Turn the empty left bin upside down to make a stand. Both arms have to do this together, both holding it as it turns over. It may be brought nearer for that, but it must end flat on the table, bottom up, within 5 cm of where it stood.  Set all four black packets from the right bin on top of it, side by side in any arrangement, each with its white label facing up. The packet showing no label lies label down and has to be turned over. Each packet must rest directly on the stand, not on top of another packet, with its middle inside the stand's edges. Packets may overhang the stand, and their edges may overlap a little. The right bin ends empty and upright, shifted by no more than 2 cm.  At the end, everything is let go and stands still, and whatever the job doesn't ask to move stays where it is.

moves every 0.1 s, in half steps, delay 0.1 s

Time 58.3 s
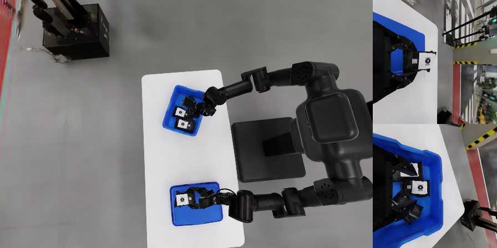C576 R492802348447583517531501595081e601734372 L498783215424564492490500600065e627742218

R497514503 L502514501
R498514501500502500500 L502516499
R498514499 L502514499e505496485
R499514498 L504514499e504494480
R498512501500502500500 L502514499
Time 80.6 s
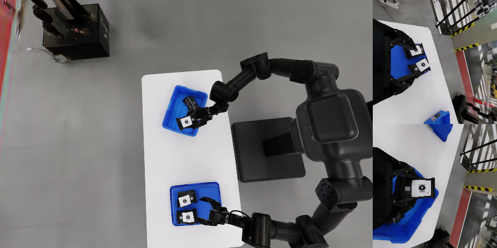C576 R502780324435575486462484591064e600725389 L513766207428569510527514595082e635725188

R513476458511464512490 L521490561488534507506
R516476455509464511490 L519490560488534507500
R513476456511466512490 L519488562489534509500
R514476454511464512490 L521490563489534509500
R514476454509464511490 L521492563487534509500
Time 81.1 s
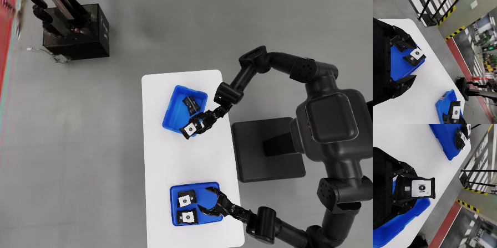C576 R507776313435571472437471572064e596718394 L517762222428565525552527581087e639717180

R513474458509464513490 L519490562487534509500
R515476457509464513490 L519488562489534509505
R516478455511464512490 L517484562489534509505
R516476455511464512490 L517486562489534509505
R514474454509464513490 L517484562489534509500
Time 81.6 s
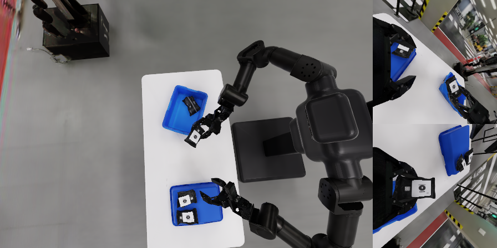C576 R512772302440568458421460546064e591712397 L522759238433562539571539559092e638710175

R513476456509466511490 L517486562489534509500
R515478457509466511490 L516484563489534509500
R514474454509464513490 L517484562489534509500
R515478458509466511490 L514482558489532509500
R508482473506478508490 L508488536494518506500
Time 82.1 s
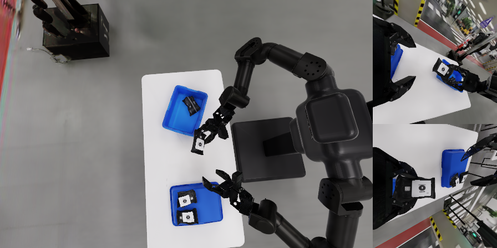C576 R516768292449568447415450517064e586706397 L526756253442563552581550531093e634708174

R505484476504482507490 L507490533496516507505
R508486475506480506490e491494495 L509492534494518506505
R507486477506482506490 L507490533494518505500
R504486478503486505490 L505490526494514505500
R503488482501488504490 L502492520497510503500
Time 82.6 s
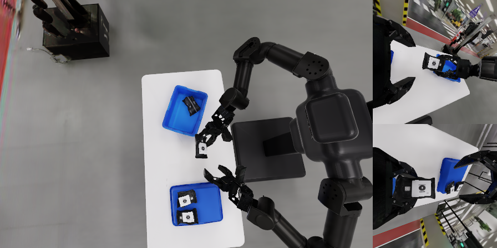C576 R519766286455568442416445501064e583704396 L528755260447563557582555517097e631708174

R502490486501490504490 L504494520497510503500
R502492486503490505490 L501494517497508503500
R502490488503492503490 L502496515497508503500
R502488486501492502490 L502494515497508503500
R502490488501492504490 L502496513498508501500
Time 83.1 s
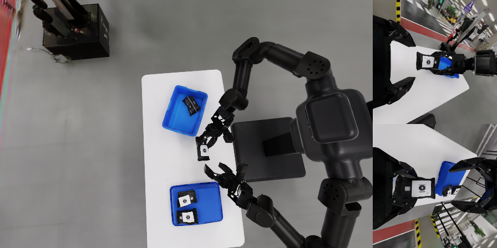C576 R520765284458568440418444494064e582703396 L529754264450563559582557509097e629708175

R500494492501494502490 L500496508
R499494496
R497492497
R497494497
R499494498
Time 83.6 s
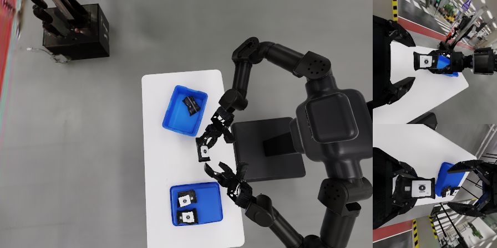C576 R520765283458568440418443492064e581702395 L529753265451563560582557507097e628709175

R499494498
R499496498
R499496498
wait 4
L493512510
L483524522
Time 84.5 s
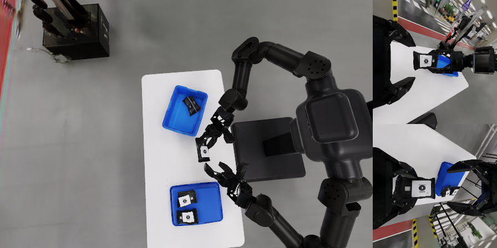C576 R520764283458568440418443492064e581702395 L528754266450563559582557507097e627710177

L479532527
L478530525
L481524521
L487516517
L488514513
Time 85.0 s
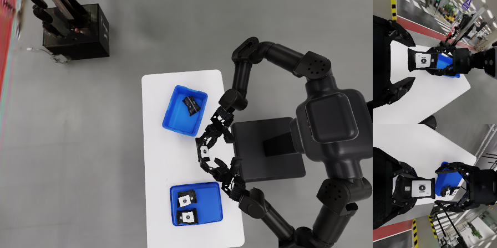C576 R520764283458568440418443492064e581702395 L524761271451563560582557507097e622716182

L491512510
L493510508
L491510508
L491510510
L493510508
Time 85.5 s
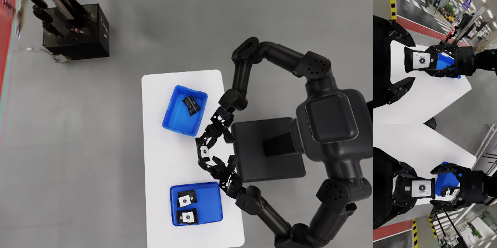C576 R520764283458568440418443492064e581702395 L521763274451563560582557507097e620718184

L494508506
L497504503502500501460
L498500501502500501460
L501500498500498500460
L501500498500498500460
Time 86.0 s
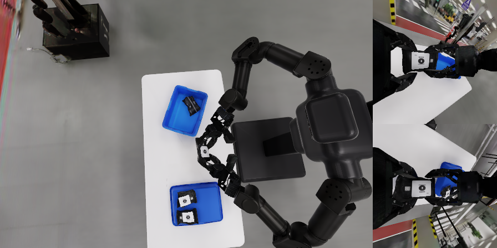C576 R520765283459569440418443491064e581702395 L521764275450563560582557508066e620719185

L502502501500500500460
L502502501500500500460
L502502501500500500460
R501498498499500502528
R501498498499500502528
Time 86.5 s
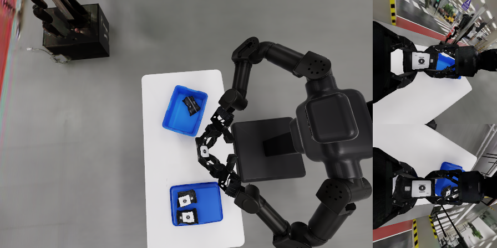C576 R519764283458568440419443492067e581702395 L520764275450562560581558508064e620719185

R502500499500500500523
R501506504501500498510
R503506505
R500506506
R501506504
